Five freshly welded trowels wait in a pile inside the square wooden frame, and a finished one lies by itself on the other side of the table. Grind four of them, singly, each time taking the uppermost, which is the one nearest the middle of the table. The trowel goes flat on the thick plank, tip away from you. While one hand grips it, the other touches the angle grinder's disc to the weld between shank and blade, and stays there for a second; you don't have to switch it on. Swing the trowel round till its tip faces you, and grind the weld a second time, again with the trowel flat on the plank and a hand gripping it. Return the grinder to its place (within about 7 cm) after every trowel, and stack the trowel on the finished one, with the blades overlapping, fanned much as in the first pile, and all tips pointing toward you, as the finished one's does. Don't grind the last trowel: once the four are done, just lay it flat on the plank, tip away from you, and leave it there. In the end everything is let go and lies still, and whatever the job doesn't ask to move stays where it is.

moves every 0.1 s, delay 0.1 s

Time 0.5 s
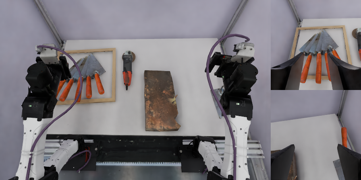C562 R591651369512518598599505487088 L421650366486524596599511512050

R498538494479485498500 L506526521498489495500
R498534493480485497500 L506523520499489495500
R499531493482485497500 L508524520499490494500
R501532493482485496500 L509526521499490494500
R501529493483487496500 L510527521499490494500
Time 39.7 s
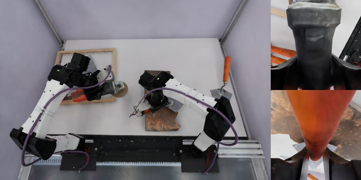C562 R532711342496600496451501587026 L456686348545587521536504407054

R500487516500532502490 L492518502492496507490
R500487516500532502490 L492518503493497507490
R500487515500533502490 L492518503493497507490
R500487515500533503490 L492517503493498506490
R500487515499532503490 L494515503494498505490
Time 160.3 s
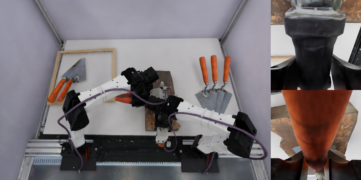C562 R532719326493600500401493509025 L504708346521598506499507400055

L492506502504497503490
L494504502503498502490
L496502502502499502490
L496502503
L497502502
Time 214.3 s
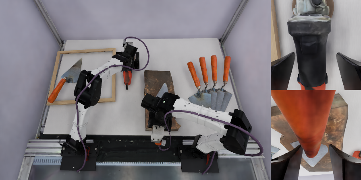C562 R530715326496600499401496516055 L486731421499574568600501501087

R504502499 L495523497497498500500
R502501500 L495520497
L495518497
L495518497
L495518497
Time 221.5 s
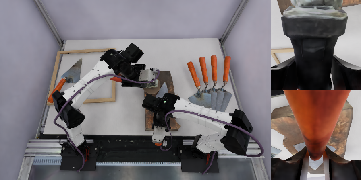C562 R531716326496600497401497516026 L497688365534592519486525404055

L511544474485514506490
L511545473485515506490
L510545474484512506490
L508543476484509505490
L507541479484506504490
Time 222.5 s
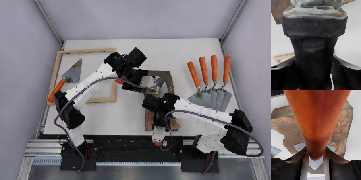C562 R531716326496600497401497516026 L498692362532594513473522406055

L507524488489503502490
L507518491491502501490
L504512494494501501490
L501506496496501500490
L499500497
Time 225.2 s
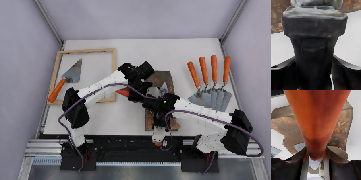C562 R531716326496600497401497516026 L503709352525597501475507403055

L501509502503495504490
L500507504503496503490
L499506506503496503490
L498506507504496503490
L498506506503496503490
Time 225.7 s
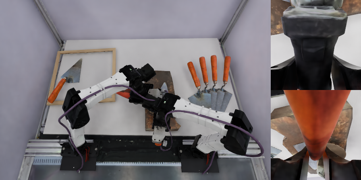C562 R531716326496600497401497516026 L504710351525597501476507403055

L498506506503496503490
L497506506503496503490
L498505506503497503490
L499505504502498503490
L500504503
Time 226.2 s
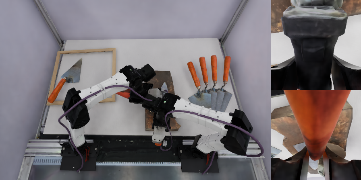C562 R531716326496600497401497516026 L503710352523597504479509403055

L500504502
L501504502
L500504501
L500504501
L501504501
L501504501
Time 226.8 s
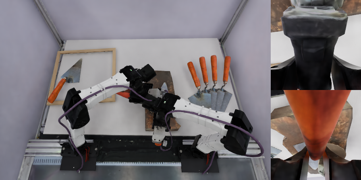C562 R531716326496600497401497516026 L503711352522597504479509403055

L501503501
L502502500
L502500500
L502500499
L502500500
L502500499
L502500499
L502500500
L502500499
L502500500
L502500500
L502501499
L502501499
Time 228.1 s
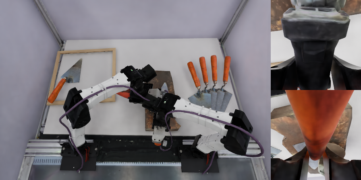C562 R531716326496600497401497516026 L502711352521598505480509403055

L502501499
L502502499
L502502500
L502502500
L502502500
L502502499
L502503499
L502503499
L502503499
L501503499
L498500499
L495498498
L492497497
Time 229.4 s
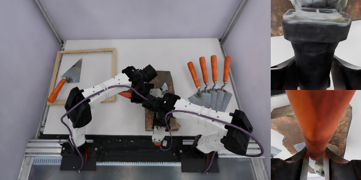C562 R531716326496600498401496516026 L505713353523597504480509403055

L492497497
L492497498
L492497497
L492497497
L492497497
L493496498
L493496497
L493496497
L494496497
L494496497
L494496498
L494496498
L495496498
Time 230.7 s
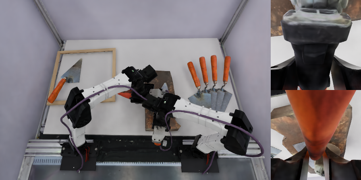C562 R531716326496600498401496516026 L504713353523597504480509402055

L497497500
L500497502
L503497504
L505498504502500497490
L505498504502500497490
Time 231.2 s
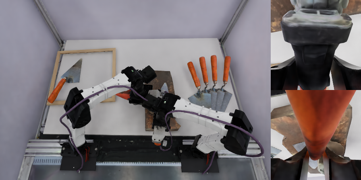C562 R531716326496600498401496516026 L502713351519598503480507402055

L505498504502500497490
L505498504502500497490
L505498504502500497490
L505498504502500498490
L501489512
L497480520
L486473526
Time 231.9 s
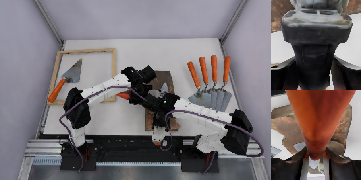C562 R531716326496600498401496516026 L502713351520598503478507403055

L477468531
L467474530501499497490
L460480522
R500487501500503500490 L456482512499499498490
R500475501500506500490 L456484503498498498490
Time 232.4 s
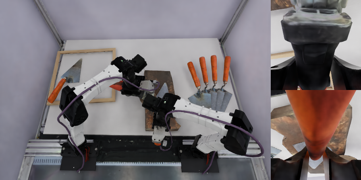C562 R531716326496600498401496516026 L491706362520598507481510402055

R500473507499515500490 L456488493496493499490
R500473512500523501490 L457492487494488500490
R499479519501529502490 L461494482493481501490
R500484520502532502490 L464494478493476501490
R499486521502533502490 L465494476493471501490
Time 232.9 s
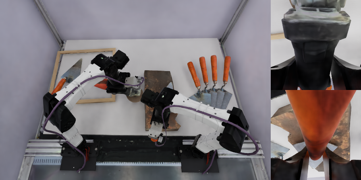C562 R532712328499600494405501532026 L474699360519598509491511401055

R497485521503533503490 L464494476493469502490
R496484522503534503490 L461495476492467503490
R496484522504534503490 L460496477491466504490
R496485522503534503490 L463499479491468504490
R497485521503534503490 L467501480491470504490
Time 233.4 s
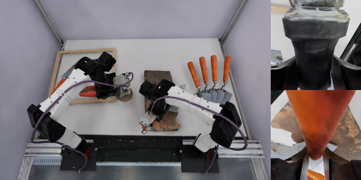C562 R532712335499600494422503563026 L460694351516598512523508403055

R497485521503534503490 L478504486492479503490
R497485521503534503490 L488507492492486503490
R497485521503534503490 L496509497493491502490
R498485520503534503490 L499510501494494502490
R498485520503534503490 L500510502494495502490
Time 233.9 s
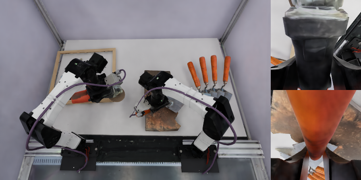C562 R532711342497600494450504587026 L454692346513598512540506409055

R498485520503534503490 L500510502494495502490
R498485520503534503490 L500510502494496502490
R498485520503534503490 L500510502495497502490
R498485519502534503490 L501508502495499502490
R498485519502534503490 L501504500
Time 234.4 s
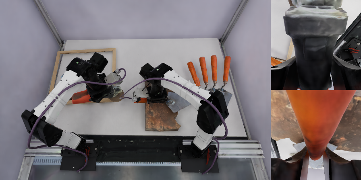C562 R533711349496600496484504599026 L453693347511599509544503410054

R497485519502535503490
R498486518502535503490 L500498499
R497486518502534503490 L500497499
R498486518502534503490 L500497499
R497485518503534503490 L500497499
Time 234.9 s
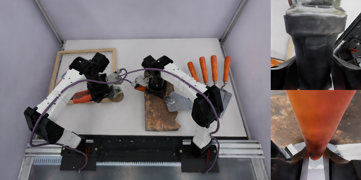C562 R533711356494600497521504598026 L453695347510599507545502410054

R497485518503534503490 L500497499
R497485518503534503490 L500497499
R498485519503535503490 L500497500
R498486519503535503490 L500497501
R498485519503535503490 L501497501
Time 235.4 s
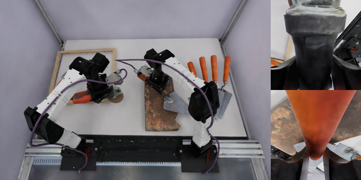C562 R533711363493600500554504584026 L453695347510599506544501410054

R498485519503534503490 L513498500
R498485520503534502490 L525499499501499499490
R498485520503534502490 L538500498
R498486521503535502490 L548503498500498499490
R499486520503535502490 L550506499500496500490
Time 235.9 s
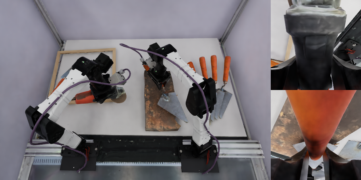C562 R533711369492600502580505560026 L459694346511599506544501410054

R499485520504535502490 L549506501500494500490
R500485521504535502490 L549505502501493500490
R499484521505535502490 L549503503502493500490
R499491519505532502490 L549503502503494500490
R499497516504529502490 L548503501503494500490
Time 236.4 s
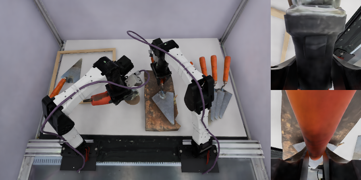C562 R533711376493600505596506527026 L477696344511599503545498411054

R498502512504522502490 L547504500502494500490
R497505510504517502490 L543504499502494500490
R496505508504512502490 L532503499502495500490
R496499508505509502490 L524505499502496501490
R496494509506506502490 L519505499502496502490
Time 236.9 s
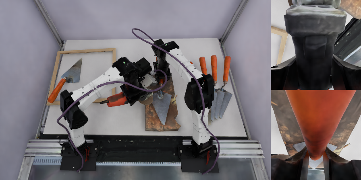C562 R534715377495600505600505509026 L494698344512599503549497413054

R497493507505505502490 L518505501502497502490
R497493507505505502490 L517506501502498502490
R497493507505505502490 L513504500
R497493507505505502490 L508504499
R497493507505504502490 L506504500
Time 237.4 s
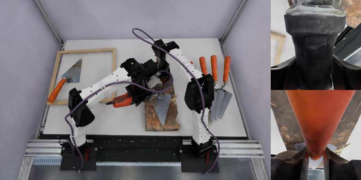C562 R534715377495600505600505507026 L499701344510599502551497414054

R497493507505503502490 L506505500502499501490
R496493507505502502490 L506507501
R496493507504501502490 L507510502502500502490
R496493507504500502490 L507508501
R497494506504500502490 L506505501
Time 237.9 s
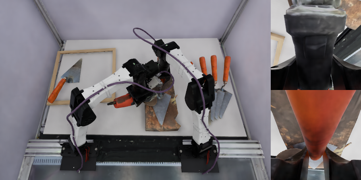C562 R534715377495600506600504503026 L500702345509600501551497414054

R497494506504500502490 L505502500503500501490
R498494505503499502490 L504500500503500500490
R500495500 L503499499503500500490
R501497497 L503499499503500500490
R501497497 L503499499
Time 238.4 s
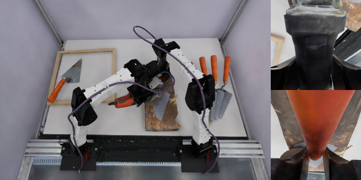C562 R533714380494599510600506502026 L501704345508600502551497414054

R501497497 L502499500
R501497497
R501497497
R501497497
R501497497
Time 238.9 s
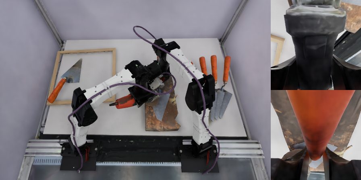C562 R533714380494599511600506503026 L502704344508600503551499414054

R501498497
R501499497
R501500497
R500500498
R500500498
R500500498
R500500498
R500500498
R500500498
R500500498
R500500498
hold
R500500498
R500502499 L504502504502501497490
R500503500 L508503508504501495490
R500504500 L509504508504501494490
R499504500 L511507510504501493490
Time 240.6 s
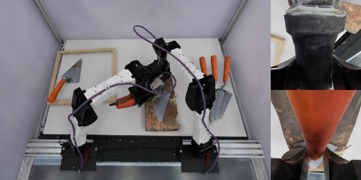C562 R534713380494599511600506503026 L502704345509600504551499414054

R498504500 L511509511505502493490
R497504500 L511510511505502493490
R496504499 L511510512505501493490
R495504499 L511511512504501494490
R496504499 L512514513504501494490
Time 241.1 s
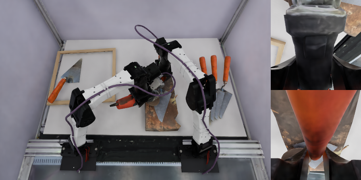C562 R535713380494599511600505503026 L503705345512599506550499414054

R496504499 L513516514504501494490
R496503500 L513515513504501494490
R496503499 L513515514504501494490
R496503499 L514514513503501495490
R497503499 L514514513503501495490
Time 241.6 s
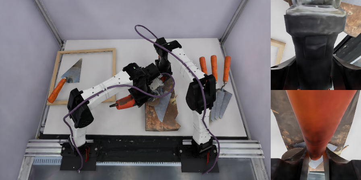C562 R535713380494599511600505503026 L502705345513599507550499413054

R497503498 L514514514503501495490
R499503498 L513514513503501496490
R503503500 L510512510502501497490
R504503501 L508510509
R503503500 L508510508
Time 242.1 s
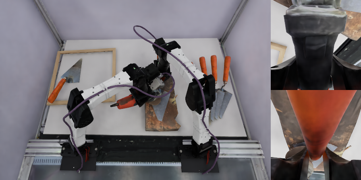C562 R533713380493599511600507504026 L504707347516598508549499413054

R502502500 L508508507
L507507507
L504504505
hold
L496498498
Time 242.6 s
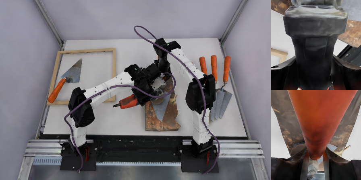C562 R534714380493599510600506503026 L507710349519598510548499412054

L495497497
L495497497
L495497497
L495497497
L495497497
L495497497
L495497497
L495497497
L496497497
L490489489
L485481481
L474476483500494499490
R502500502 L464472485501490497490
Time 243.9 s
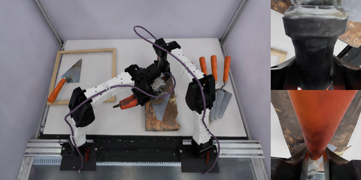C562 R533714379492599510600507504026 L506710348518598509549499413054

R504500502 L456474497503483494490
R504500503 L457477511505478490490
R504500503 L463482526509475487490
R504500503 L469487533512474486490
R503500503 L476490536514475485490
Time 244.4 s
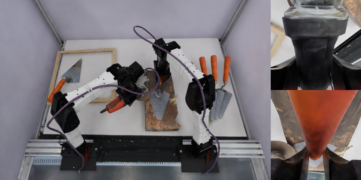C562 R533714379492599510600508504026 L487706348514598512569499428054

R502500502 L481491536515476484490
R501488502 L489489542516478484490
R502475502 L495488549518478484490
R514470499501498498490 L505486558520480485490
R525472494500495497490 L512486564521481486490
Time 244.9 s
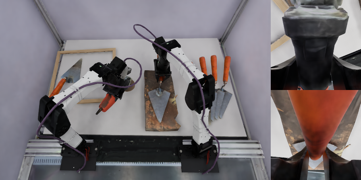C562 R533710381493599512600507504026 L473708358514596524589499454054

R539484487497492494490 L519486566521484487490
R548487485498489493490 L524488569521485488490
R551487485500487494490 L528489574521486489490
R537487486501489496490 L528484565520490490490
R535487488502488496490 L528477570523490489490
